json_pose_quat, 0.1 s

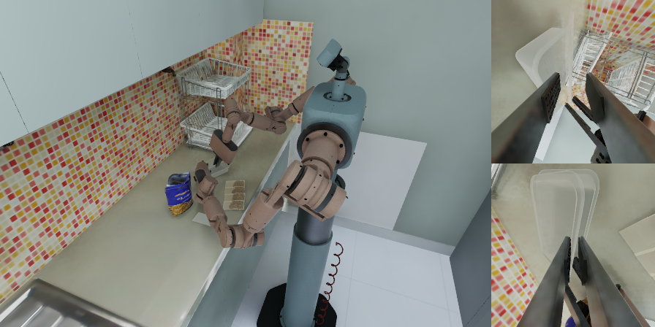R 538 -110 93, 38 -13 -91, -86 32 -40, 9. L 572 -68 80, 41 -88 -23, 36 -8 93, 32. Camera -70 995 951, 31 -76 -56, -93 -38 0
{"right": {"position": [0.538, -0.110, 0.093], "rotation": [0.122, -0.558, 0.804, -0.167], "gripper": 0.009}, "left": {"position": [0.572, -0.068, 0.080], "rotation": [0.618, 0.733, 0.281, 0.045], "gripper": 0.032}}

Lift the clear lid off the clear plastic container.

{"right": {"gripper": 0.005}, "left": {"position": [0.571, -0.070, 0.079], "rotation": [0.617, 0.732, 0.281, 0.065], "gripper": 0.031}}
